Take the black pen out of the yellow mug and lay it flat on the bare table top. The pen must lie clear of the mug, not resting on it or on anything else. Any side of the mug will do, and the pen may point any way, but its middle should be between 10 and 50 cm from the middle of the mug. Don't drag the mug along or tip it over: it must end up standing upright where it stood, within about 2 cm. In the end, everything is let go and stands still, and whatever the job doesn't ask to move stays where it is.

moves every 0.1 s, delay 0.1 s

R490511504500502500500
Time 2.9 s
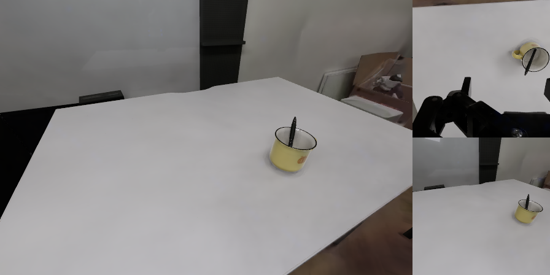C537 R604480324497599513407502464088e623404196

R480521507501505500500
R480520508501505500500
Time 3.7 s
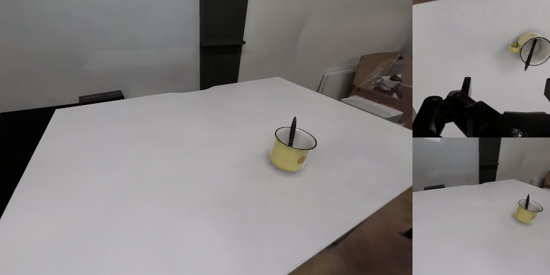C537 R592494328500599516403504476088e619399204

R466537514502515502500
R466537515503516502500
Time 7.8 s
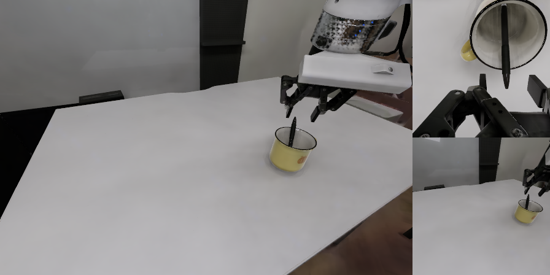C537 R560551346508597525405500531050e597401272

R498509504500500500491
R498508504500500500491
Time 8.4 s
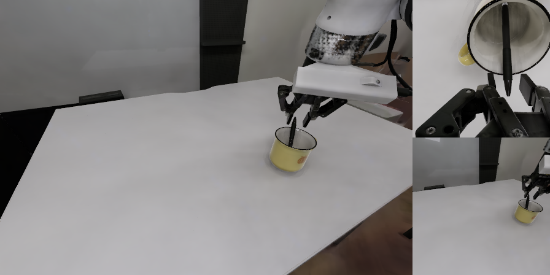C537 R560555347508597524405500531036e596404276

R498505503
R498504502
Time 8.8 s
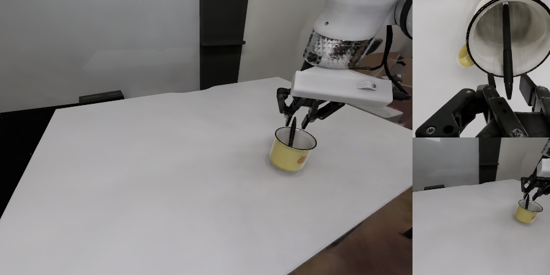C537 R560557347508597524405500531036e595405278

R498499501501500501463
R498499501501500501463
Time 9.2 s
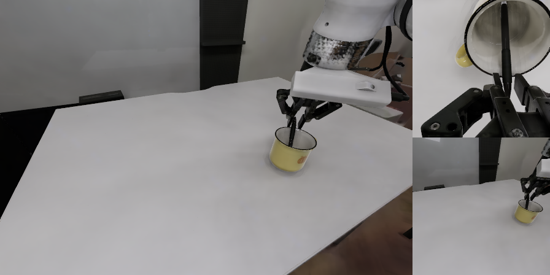C537 R560557347508597525405500531013e595405278

R500500500500500500486
R500500500500500500489
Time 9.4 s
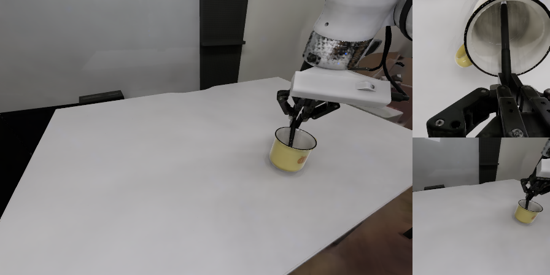C537 R560557347508597525405500531011e595405278

R500500500500500500489
R500500500500500500489
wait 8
R502486507
R505473514
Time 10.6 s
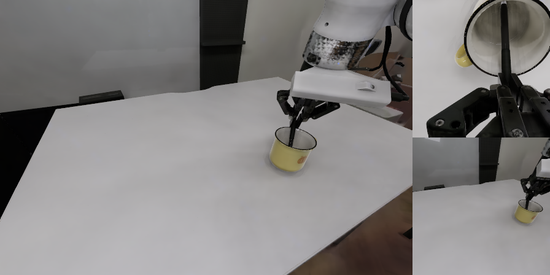C537 R560557348508597525405500532011e595405278

R508459524496505503490
R514448530493509505490
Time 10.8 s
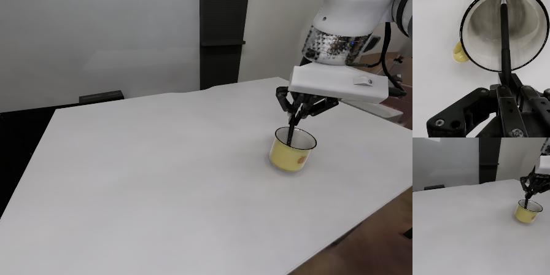C537 R559554350506597524406498533011e596404277

R517449531490513507490
R518455529488514509490
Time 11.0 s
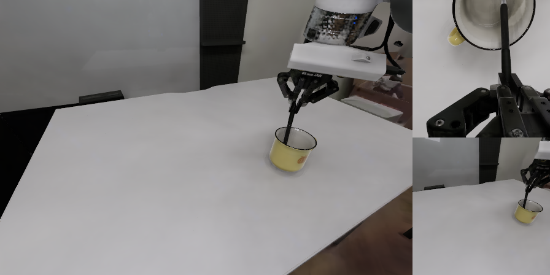C537 R561546357503598519409495541011e598402274

R515468527486514510490
R512478526485514511490
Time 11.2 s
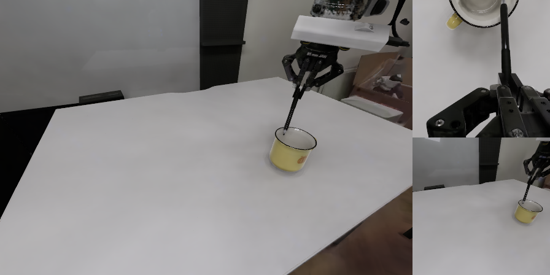C537 R563541361501599515412493548011e600401272

R509490527485515512490
R506501529485515513490
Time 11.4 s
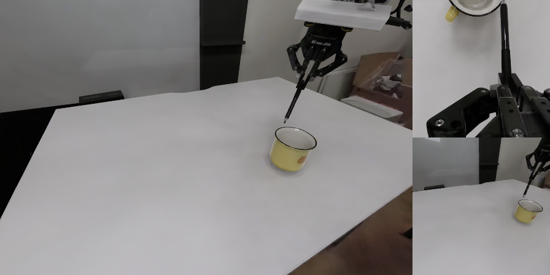C537 R567536367496600508419492558011e602401274

R504514528484515514490
R501522527484515514490
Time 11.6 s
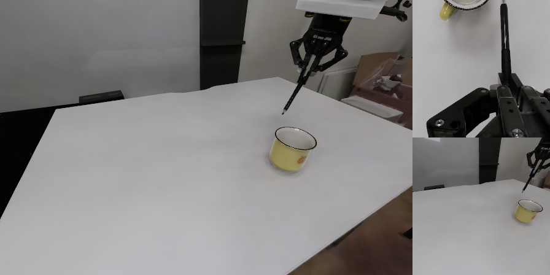C537 R568537371491600503425491566011e604404278

R499528524484516515490
R497531522484516516490
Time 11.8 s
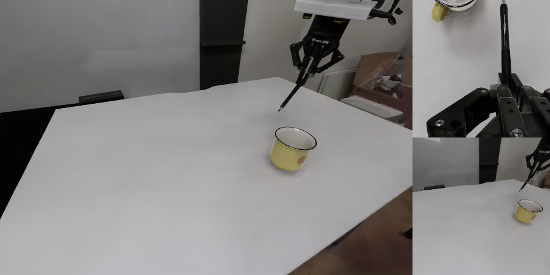C537 R569539374486599499430491571011e606407282

R496534518484516516490
R496536517485517516490
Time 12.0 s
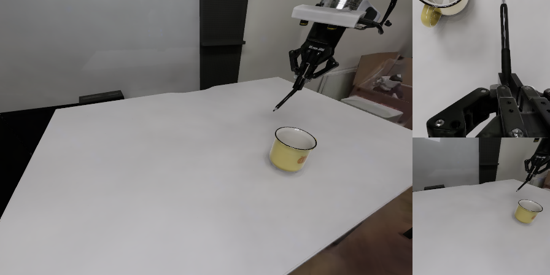C537 R570544377480598493437492577011e608411288

R495539515485517516490
R495541513485518515490
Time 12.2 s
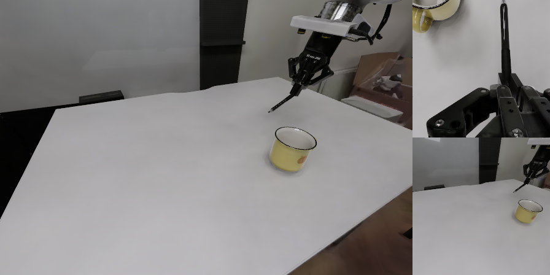C537 R570550379472595489445493583011e611417294

R494543511486516514490
R493542509488513512490
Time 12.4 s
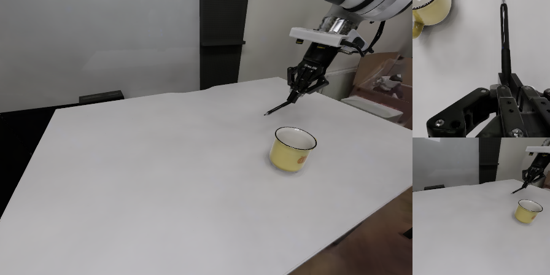C537 R571557381466593486453496588011e614423299

R493537507490510510490
R492522506493507508490
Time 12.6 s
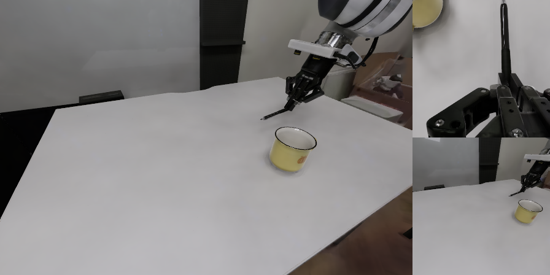C537 R571565382461591484458498591011e616429303

R492516505495504506490
R493511504497503505490
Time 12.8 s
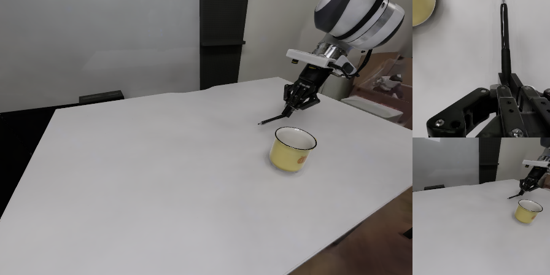C537 R571571382458589483462500592011e617434306

R494509503497502504490
R494509502498502504490
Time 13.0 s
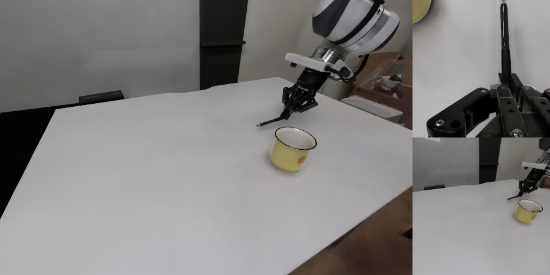C537 R571573383457589483462500593011e617435307

R494507502498501503490
R494506502499501503490
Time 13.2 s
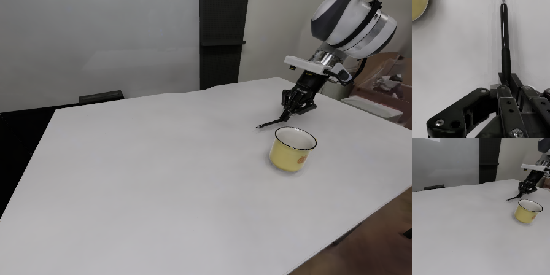C537 R571575383457588482462500593011e617437308

R495505502499501503490
R495505502
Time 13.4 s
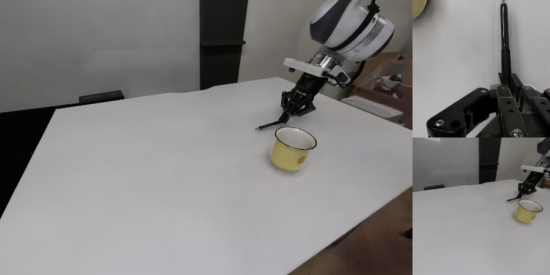C537 R570576382456588482463501593011e617438308

R495505503
R495505503
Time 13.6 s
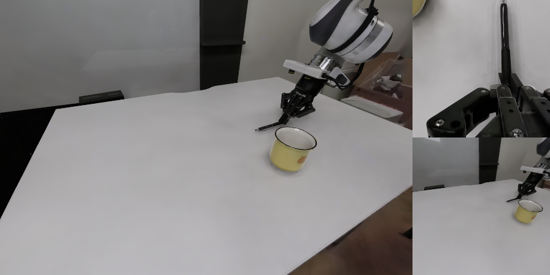C537 R570577382456588481463501593011e617439309

R495503503
R495502503
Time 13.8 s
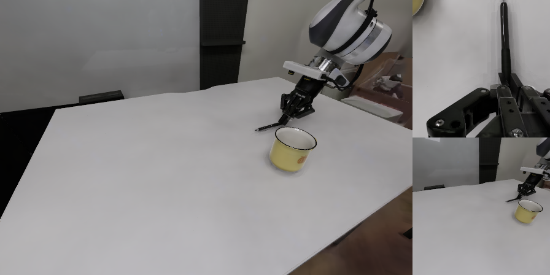C537 R570578382456588481463501593011e618440309

R495501503
R495500503
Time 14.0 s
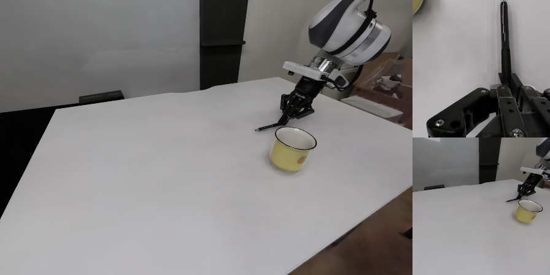C537 R570578382456588481463501593011e618440309

R495500502
R495500502
R496499502
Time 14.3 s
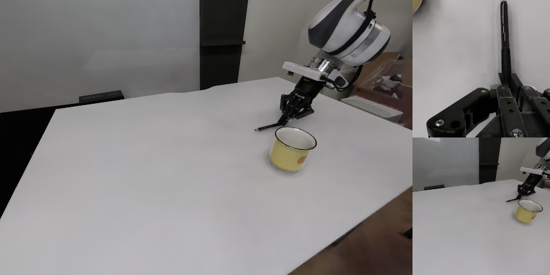C537 R570579383455588481464501593011e617441309

R497499502
R499498501
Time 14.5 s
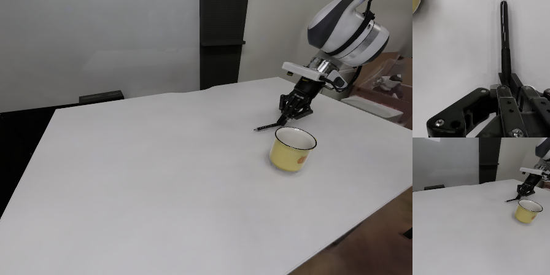C537 R569579383454587482464501593011e617441309

hold
hold
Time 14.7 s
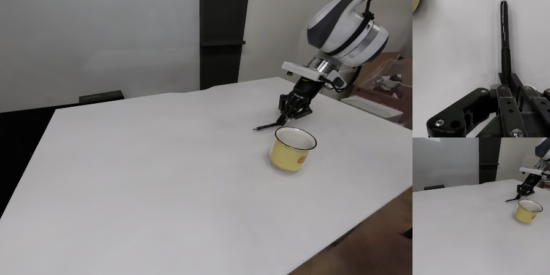C537 R569579383454587482464500593011e617441310

hold
hold
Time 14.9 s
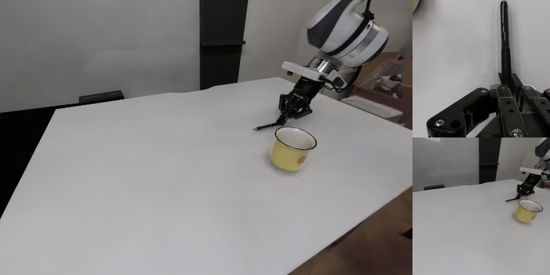C537 R569579383454587482463500593011e617441310

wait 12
R500499499500500500516
R500499499500500500516
